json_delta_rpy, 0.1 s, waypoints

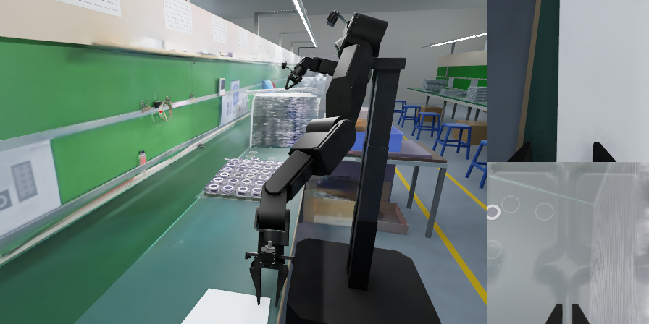R 315 -468 371, 56 17 -81, 28 -96 -1, 5. L 188 774 19, -6 56 -83, 100 10 -1, 32. Camera 113 1248 472, 25 -92 -31, -97 -26 0

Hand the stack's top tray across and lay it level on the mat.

{"right": {"position": {"x": 6.3, "y": 53.5, "z": 0.0}, "rotation": {"roll": -1.1, "pitch": -0.8, "yaw": 2.1}, "grip": 0.00}, "left": {"position": {"x": 0.0, "y": 0.0, "z": 20.0}, "rotation": {"roll": -0.1, "pitch": -0.4, "yaw": 0.4}, "grip": 0.34}}
